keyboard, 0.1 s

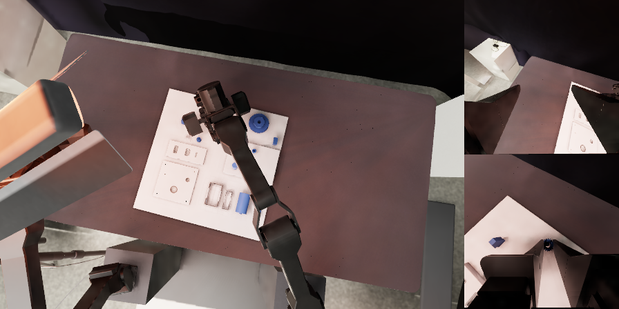R -67 921 305, -22 83 51, 92 0 40, 12. L -380 663 181, -13 63 77, 98 -2 18, 85. Camera 965, -1 98 18, 100 1 0

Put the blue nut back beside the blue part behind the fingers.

R> d8 r1 s6 e1 x12
